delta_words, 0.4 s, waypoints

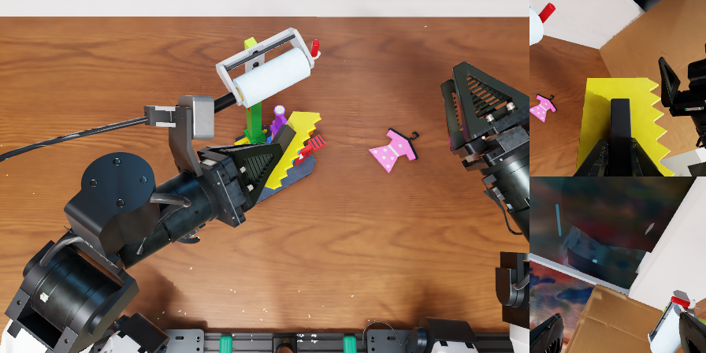R 211 426 258, -51 -17 85, 20 93 30, 68. L 4 461 191, 78 22 58, 52 -74 -42, 12. Camera 909, 0 94 33, 100 0 0

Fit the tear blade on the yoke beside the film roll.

R left 6 up 21 away 24 tipaway 4 ccw 7 tipright 19 close 1 L left 43 up 20 near 5 tipaway 13 cw 10 tipleft 14 close 12
